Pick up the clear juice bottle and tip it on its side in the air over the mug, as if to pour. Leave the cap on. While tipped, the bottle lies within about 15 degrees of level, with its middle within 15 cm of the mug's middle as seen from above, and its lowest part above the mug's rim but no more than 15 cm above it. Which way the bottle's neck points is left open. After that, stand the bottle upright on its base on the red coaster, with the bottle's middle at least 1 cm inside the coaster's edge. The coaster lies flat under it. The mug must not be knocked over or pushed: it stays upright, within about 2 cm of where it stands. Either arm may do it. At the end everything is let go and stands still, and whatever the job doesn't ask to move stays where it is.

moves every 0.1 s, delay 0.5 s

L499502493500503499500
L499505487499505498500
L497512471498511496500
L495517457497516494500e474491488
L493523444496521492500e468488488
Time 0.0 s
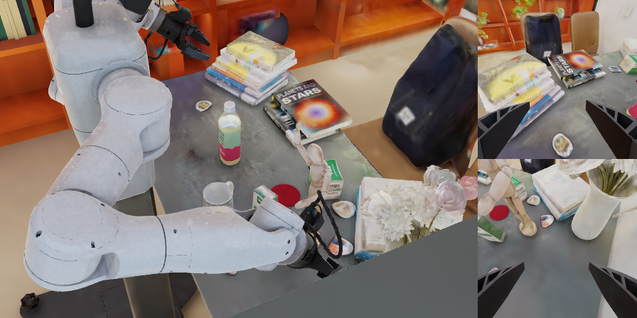C543 R536722412540582542573499432089e441641361 L476722609581559502504498400090e388710541

L490530437496524493500
L492530435495524493500
L495528435495524492500e486493498
L504525441496523492500e489493508
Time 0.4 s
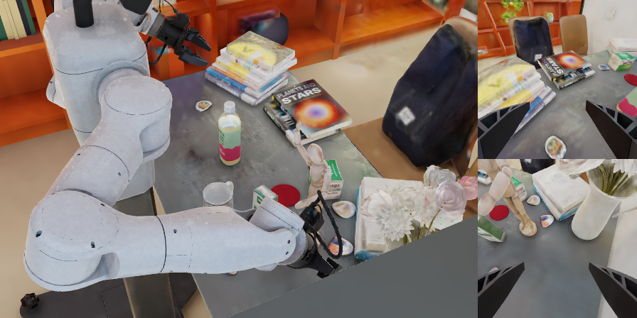C543 R536722412540582542573499432089e441641361 L476724598585552488488497401090e386710538

L508526446496522494500
L515518459497518494500
L519512470498514494500e509500521
L516506482499509496500e502495524
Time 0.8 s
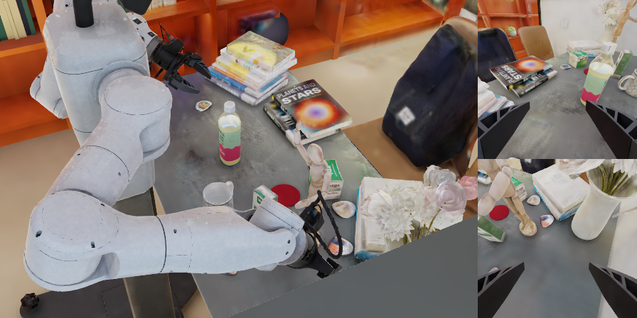C543 R536722412540582542573499432089e441641361 L474735573581540457454498411090e379707535

L509505489499506499500
L504502496
L502500499e499498506
Le497497505
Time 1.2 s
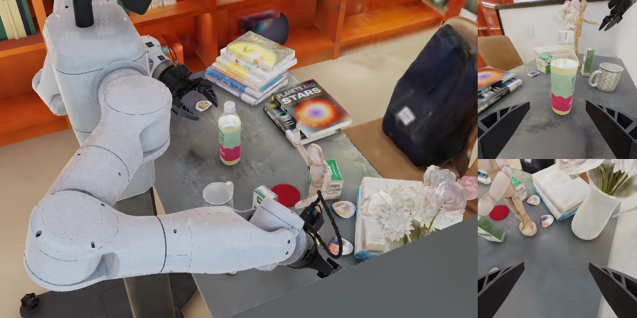C543 R536722412540582542573499432089e441641361 L479743555570531436433500426090e380707539

hold
hold
hold
hold
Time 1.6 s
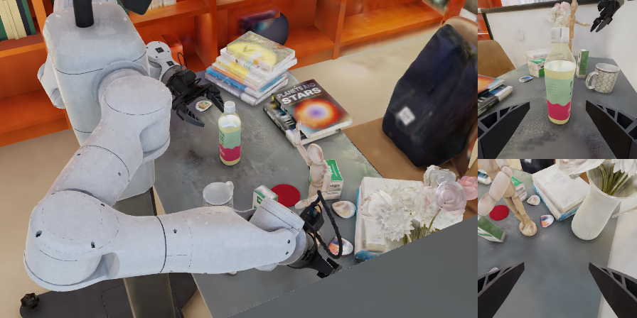C543 R536722412540582542573499432089e441641361 L481744552567530432429500429090e381706544

L503501496
L507502493
L514505484e497496507
L521506478e499496510
L520508473
L522508473
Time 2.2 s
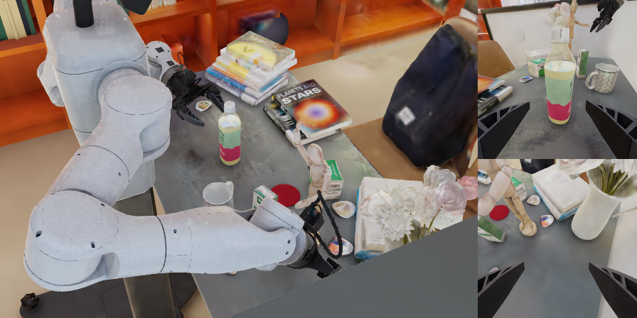C543 R536722412540582542573499432089e441641361 L481744552567530432429500430090e380705546

L522504478
L518503482e506502503
L512501489e503499506
L506501492
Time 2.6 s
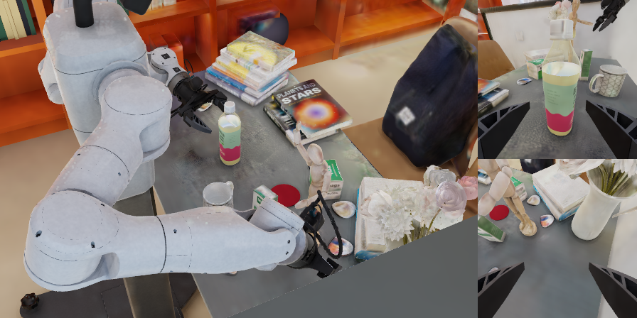C543 R536722412540582542573499432089e441641361 L488747545567530432429499429090e381705547

L504500497501500500460
L502499499501500500460
L501499500500500499460
L501500500500500500460
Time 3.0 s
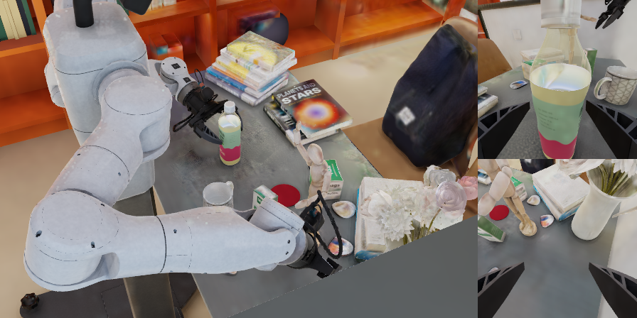C543 R536722412540582542573499432089e441641361 L494749537567530432429499429090e383707546

L501500500500500500460
L501500500500500500460
hold
hold
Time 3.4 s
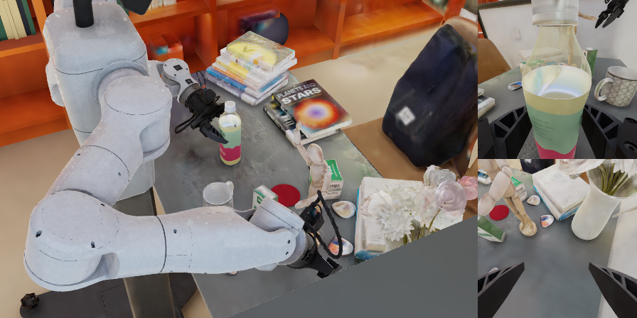C543 R536722412540582542573499432089e441641361 L495749536567530432429500430058e383706547

hold
hold
L500493500
L500486500
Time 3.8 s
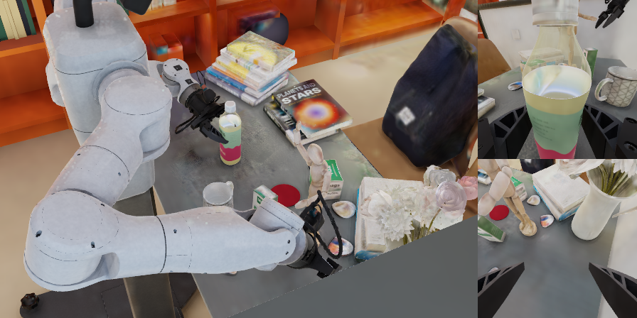C543 R536722412540582542573499432089e441641361 L496749536567530432429500429058e383706547

L500468500
L500454500
L504442492
L508438485
L518454466
L526474452501502498490
L524491441501507496490
